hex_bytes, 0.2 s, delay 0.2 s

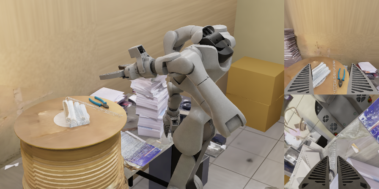R 170 1226 1995, -4 95 31, -99 0 -13, 26. L -135 617 1527, -77 33 55, 57 -2 82, 119. Camera 1255, 0 43 90, 100 0 0

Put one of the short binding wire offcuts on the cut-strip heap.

7FB80481F800800800C5680080080080080080002A
